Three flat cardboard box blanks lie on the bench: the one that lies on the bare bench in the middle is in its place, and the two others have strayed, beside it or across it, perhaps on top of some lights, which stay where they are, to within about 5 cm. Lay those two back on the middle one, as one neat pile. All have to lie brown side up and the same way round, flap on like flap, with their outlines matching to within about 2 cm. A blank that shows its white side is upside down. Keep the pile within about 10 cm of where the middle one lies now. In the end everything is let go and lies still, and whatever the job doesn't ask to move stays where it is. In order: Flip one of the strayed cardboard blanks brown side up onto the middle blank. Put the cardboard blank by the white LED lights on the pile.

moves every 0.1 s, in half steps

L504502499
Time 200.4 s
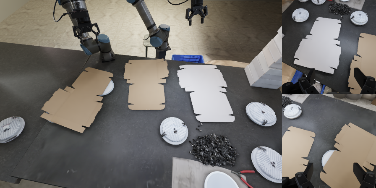C556 R418624428511588453403499474088 L595623474513586451403500474088

L515510493507500499500
L533524484514498499500
L550538470524498498500
L563552457527498496500
L571566438533500494500
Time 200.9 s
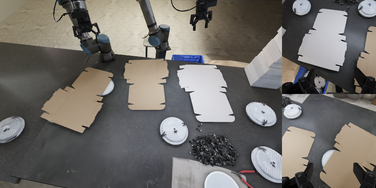C556 R418624428511588453403499474088 L605631468515593465404506474088

L573580421537498488500
L571594400540500483500
L563608383541500475500
L548620364539502469500
L527628351537504463500
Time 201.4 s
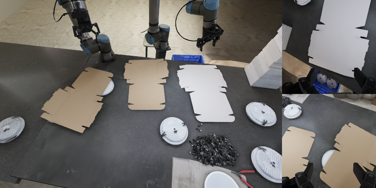C556 R418624428511588453403499474088 L619655443532595495407531479088

L503636344532506459500
L476642342529508456500
L453644348524510453500
L432640357518512452500
L419632373512514454500
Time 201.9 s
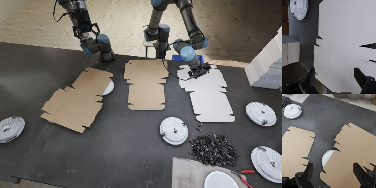C556 R418624428511588453403499474088 L611687409564576509424564495088

L409622393507514458500
L410606413503514462500
L418588435501512469500
L434566453500510477500
L458540473499506486500
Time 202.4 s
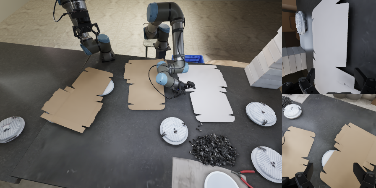C556 R418624428511588453403499474088 L593708393582558504442582503087

L482518487499504493500
L495504497
hold
hold
hold
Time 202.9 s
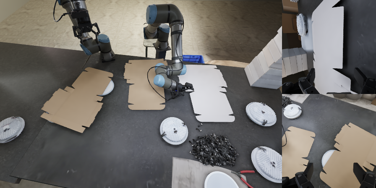C556 R418624428511588453403499474088 L592710392583556503444583503087

L503510500501500494460
L506520501501500489460
L508528501500500484460
L507530499500502484464
L507530499500502484480
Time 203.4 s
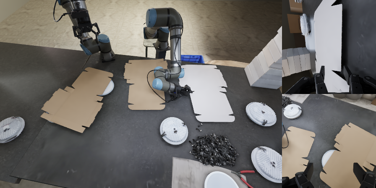C556 R418624428511588453403499474088 L593714391588548503452588504041

L507530499500502484488
L507528502500500484500
L507528502500500484500
L514520502501500489500
L523512500
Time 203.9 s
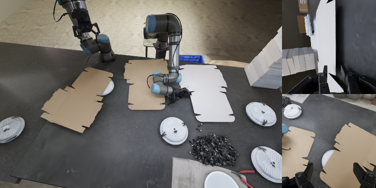C556 R418624428511588453403499474088 L595720392593538502462592504034

L530504499
L532506502
L531506501
L532506502
L524504501
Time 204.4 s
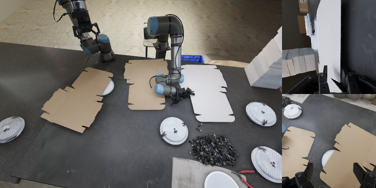C556 R418624428511588453403499474088 L602721392593538502462593504034

L520502502
L508504501
L507504502
hold
hold
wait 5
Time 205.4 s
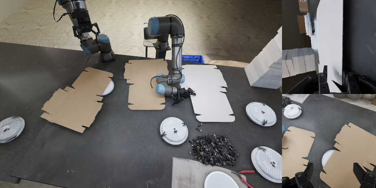C556 R418624428511588453403499474088 L604721392593538502462593504034

L499490498500500500490
L497480500499500498490
L502454499497500500486
L507432499497500500495
L514414499497502500490
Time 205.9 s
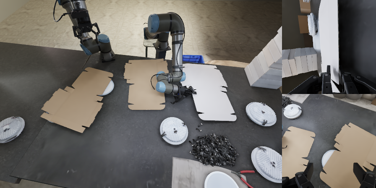C556 R418624428511588453403499474088 L604713392593538502462593504020

L521408501497500500494
L527404499497500500491
L531404501
L534412498497502500493
L534418501
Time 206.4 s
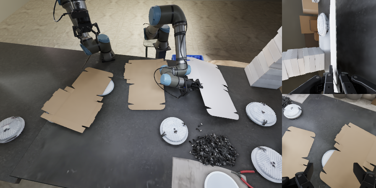C556 R418624428511588453403499474088 L611693392593537501462593503009

L523450500497500500489
L508476501498500501492
L499494498498500501493
L499494498
L500494500
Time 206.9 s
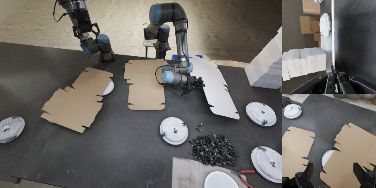C556 R418624428511588453403499474088 L613690392592538501462592502003

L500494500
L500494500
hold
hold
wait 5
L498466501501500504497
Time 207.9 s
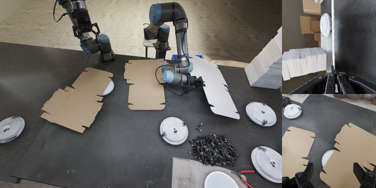C556 R418624428511588453403499474088 L613688392592538500462592502003

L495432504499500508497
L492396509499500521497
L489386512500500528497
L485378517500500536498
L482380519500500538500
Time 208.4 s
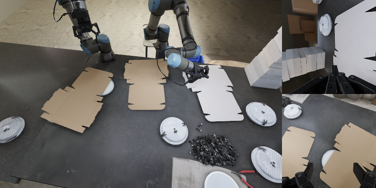C556 R418624428511588453403499474088 L610665395583555501445583502000

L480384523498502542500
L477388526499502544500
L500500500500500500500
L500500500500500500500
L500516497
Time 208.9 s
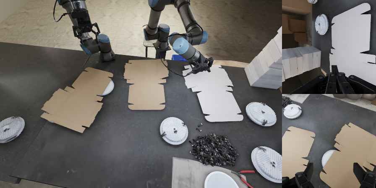C556 R418624428511588453403499474088 L609653397574567500433574502000

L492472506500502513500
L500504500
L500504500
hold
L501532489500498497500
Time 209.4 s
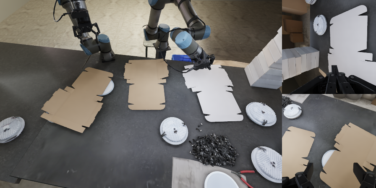C556 R418624428511588453403499474088 L608651397573569500431573502000

L508608465503496488500
L507704445506494475500
L502774448507492467500
L490790475506494462500
L484756503504496466500
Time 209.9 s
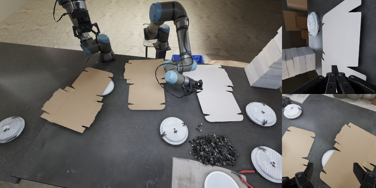C556 R418624428511588453403499474088 L609700389586551505449586502000

L484676515504498476500
L490582510501500489500
L495522504
L497502500
hold
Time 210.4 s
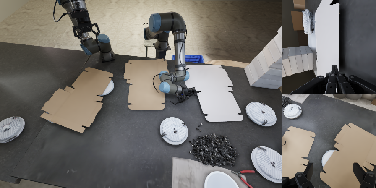C556 R418624428511588453403499474088 L607716391589544506455589502000

hold
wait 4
L503506500500500497540
L506510501501500494540
L507514499499500493539
L509514498499500493527
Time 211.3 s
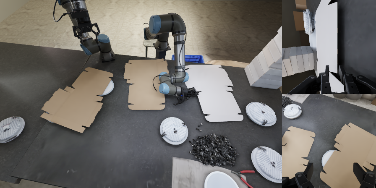C556 R418624428511588453403499474088 L608718391591541506458591502032

L509514498499500493514
L510514500501500492500
L517508502
L522506502
L528502503
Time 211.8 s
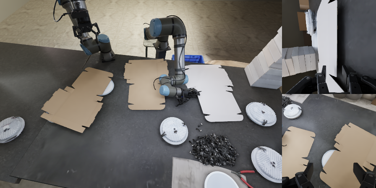C556 R418624428511588453403499474088 L611720390593537506462593502040

L528504503
L529504505
L529504505
L529504505
L528506503
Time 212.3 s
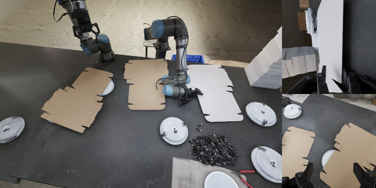C556 R418624428511588453403499474088 L617720391593537506462593502040

L522506502
L518504501
L511500501
L507500502
hold
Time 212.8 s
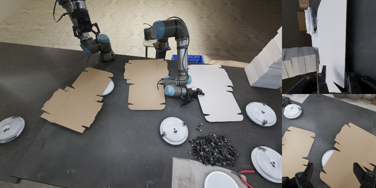C556 R418624428511588453403499474088 L620721391593537506462593503040

hold
L501502502500500500495
L501502502500500500495
hold
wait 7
L500490500500500500493
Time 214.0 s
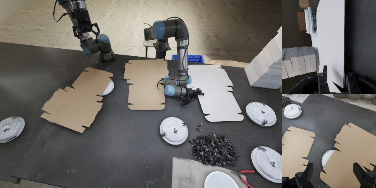C556 R418624428511588453403499474088 L620721391593537506462593503035

L500480500500500500493
L504454499498500501488
L507432499497500500494
L514414499497502500489
L518408501497502500493
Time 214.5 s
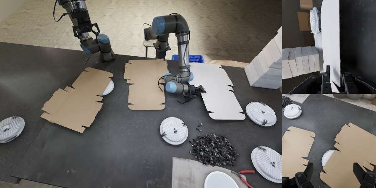C556 R418624428511588453403499474088 L622709391592538505462593502020

L526404500497500500489
L530404502497500500495
L531412501497500500492
L534418501
L520450499497500500488
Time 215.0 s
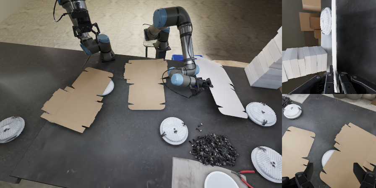C556 R418624428511588453403499474088 L628691392592538505462592501009

L510474500497500500491
L499492498497500500491
L499492498
L499494498
L499494498
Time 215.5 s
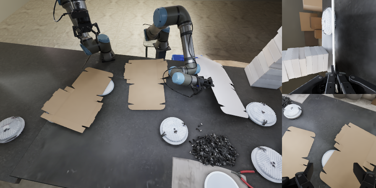C556 R418624428511588453403499474088 L629690392592538504462593501003

L499494498
L499496498
hold
hold
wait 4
L500486500
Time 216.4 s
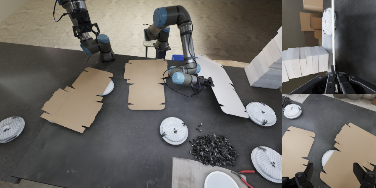C556 R418624428511588453403499474088 L629689392592538504462593500003

L500474500
L501476502
L501490502
hold
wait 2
L498490501
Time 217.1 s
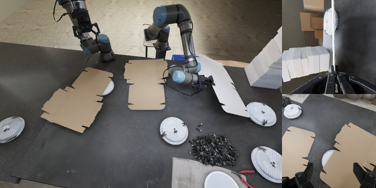C556 R418624428511588453403499474088 L629686392592538504462593500003

L497482502500500503497
L497466505501500507497
L494458505499500511497
L490436510499500518497
L487420513499502524497
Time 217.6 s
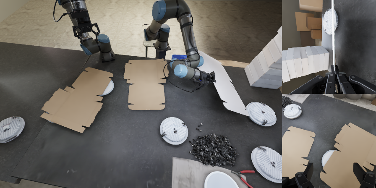C556 R418624428511588453403499474088 L627676393589546504454589500003

L482400519499502531497
L480394523499502534497
L476390527497500538497
L473394530498500540497
L469402532498500542497
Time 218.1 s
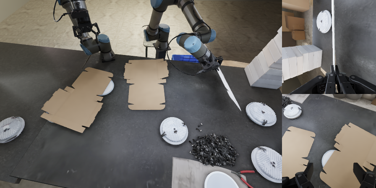C556 R418624428511588453403499474088 L621652399572569502431572500003

L468406536498502542497
L464416539498502542497
L463420540500502541497
L460432540500502541497
L460436542498502542497
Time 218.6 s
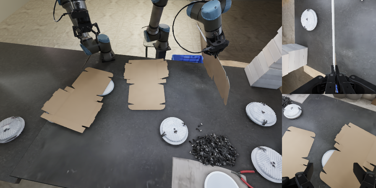C556 R418624428511588453403499474088 L613634408545589501411545501003

L457444545499502544497
L458444547499502544497
L455448546501502543497
L455450546500502541497
L453452547501502543497
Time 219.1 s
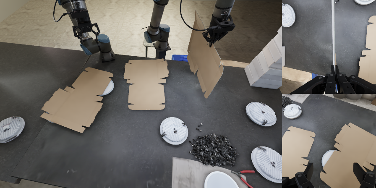C556 R418624428511588453403499474088 L602622418512599501401512503003

L453452550501502543497
L453450550501500543497
L452450549500500541497
L458454544499500537497
L461460541501502533497
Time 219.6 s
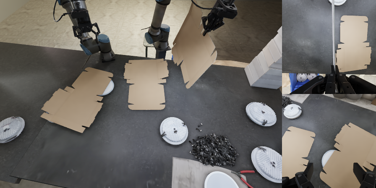C556 R418624428511588453403499474088 L591611429479598501402479504003

L478476523501502520497
L492490509501500507497
hold
hold
hold
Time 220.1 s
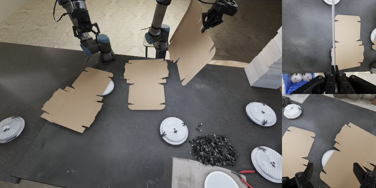C556 R418624428511588453403499474088 L590609431474597501404474504003

hold
L494520492501502507497
L478572469505510522497
L454644442509516544497
L426712426512520562497
L397752429511518578497
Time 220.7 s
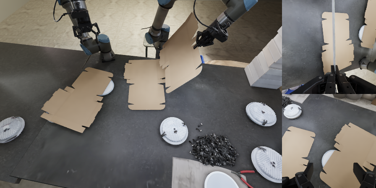C556 R418624428511588453403499474088 L580637422447585510416447511003

L374772442509514588497
L359770462507504589497
L354754487506492585497
L359724506508484573497
L379684518506480559497
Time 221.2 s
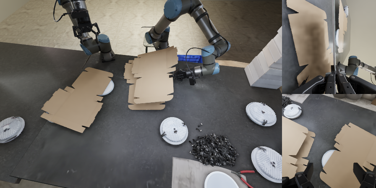C556 R418624428511588453403499474088 L549694416407534511466406506003

L404636521505482542497
L440584518503486526497
L473538508502494512497
L494510502
hold
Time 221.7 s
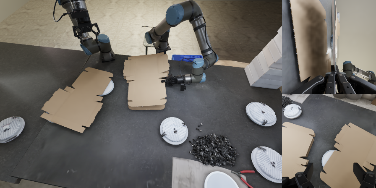C556 R418624428511588453403499474088 L538708419402519504481402503003

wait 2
L500512500
L499522498
L499528498
L499528498
L500528500502500499497
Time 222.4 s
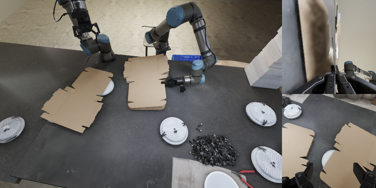C556 R418624428511588453403499474088 L538713419402519504481402503003

L498528501
L498518501
L498510501
L498502501500502500519
L498502501500502500519
